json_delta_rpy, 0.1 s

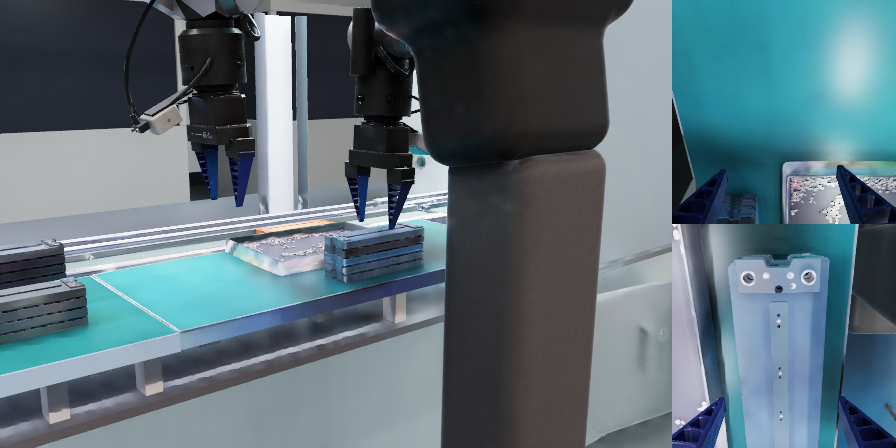R 195 11 83, 0 0 -100, -100 0 0, 71. L 261 244 135, 0 -1 -100, 100 0 0, 71. Camera -598 707 298, 77 -60 -21, -61 -79 0

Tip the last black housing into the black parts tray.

{"right": {"position": {"x": -1.1, "y": 0.1, "z": 18.3}, "rotation": {"roll": 0.1, "pitch": 0.2, "yaw": -0.2}, "grip": 0.70}}
